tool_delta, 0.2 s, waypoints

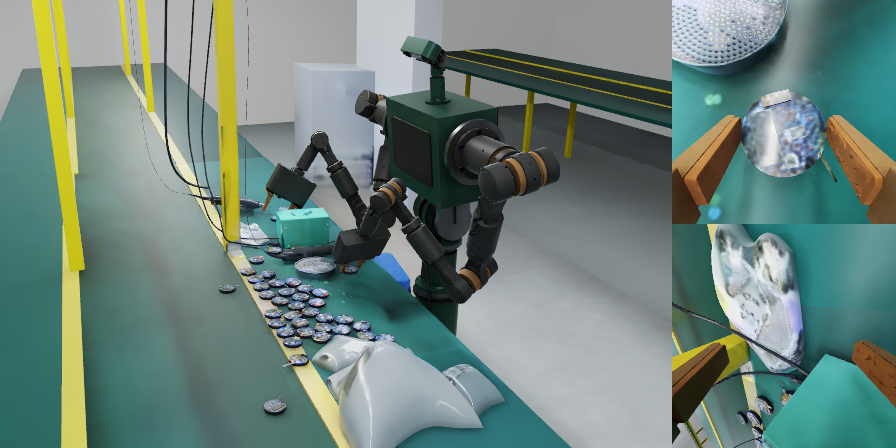R -200 750 2165, -52 83 -19, 79 55 27, 72. L 41 785 1801, -25 84 48, 89 -1 46, 45. Camera 832, 0 34 94, 100 0 0

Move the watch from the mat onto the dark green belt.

R502501499500500500499 L528471466505501494496
